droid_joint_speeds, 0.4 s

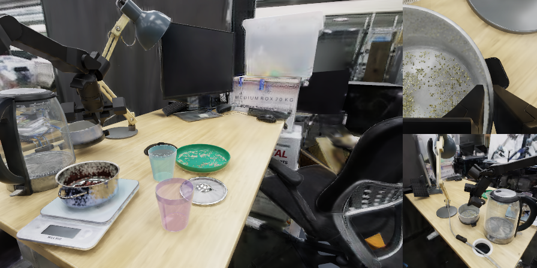R joints 19 143 126 -40 -11 -25, 565 230 97, 43 35 -83, 72 -69 8, 4. Camera 76 -378 316, 86 39 -33, 43 -90 3

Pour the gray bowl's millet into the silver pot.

[-0.29, -0.75, -0.94, 0.44, 0.27, -0.51, 1.00]
